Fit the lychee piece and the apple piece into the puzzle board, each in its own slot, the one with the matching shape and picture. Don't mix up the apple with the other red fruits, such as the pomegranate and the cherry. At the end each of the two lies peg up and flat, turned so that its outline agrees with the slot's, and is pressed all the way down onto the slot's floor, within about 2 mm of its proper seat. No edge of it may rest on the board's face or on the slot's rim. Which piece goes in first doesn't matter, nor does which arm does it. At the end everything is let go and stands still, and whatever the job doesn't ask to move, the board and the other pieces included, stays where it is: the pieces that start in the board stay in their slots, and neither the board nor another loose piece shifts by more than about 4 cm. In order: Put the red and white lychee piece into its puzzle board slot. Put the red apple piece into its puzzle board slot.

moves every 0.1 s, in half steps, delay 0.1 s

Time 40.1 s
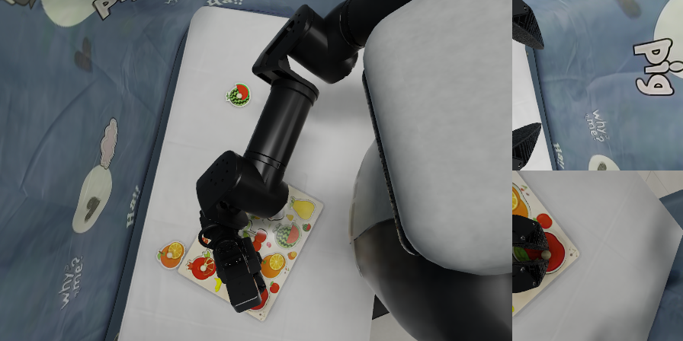C580 R495717217520580443406500466011e526644323 L442660192425556536543500590092e561653179

R502506499e490494501
R502504499e488492501
R499504502
R499506502
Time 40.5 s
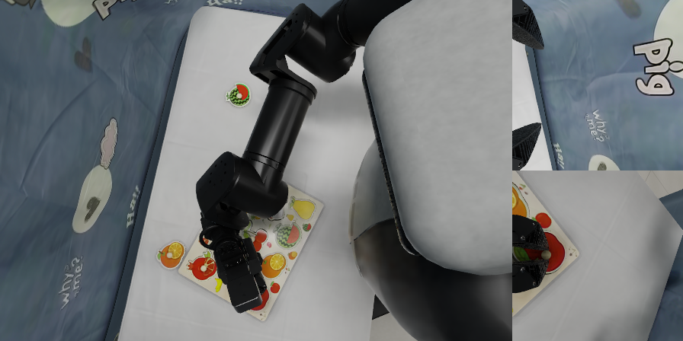C580 R495717216520580443406500466011e525644324 L442660192425556536543500590092e561653179

R501504502
hold
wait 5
R501502502502498499523
R501502502502498499523
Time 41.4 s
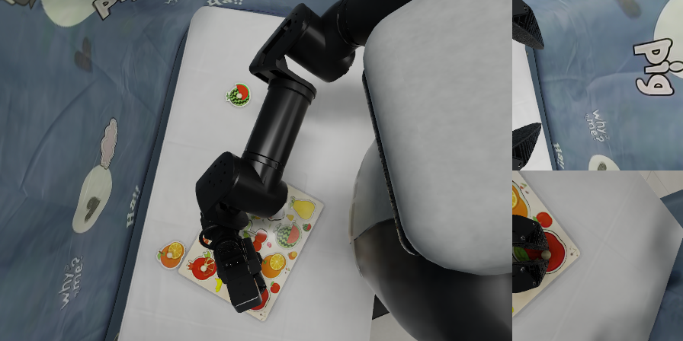C580 R495718216521580444406500466014e525644324 L442660192425556536543500590092e561653179

R500500500500500500519
R499494498498500501508
R498484499
R498476501
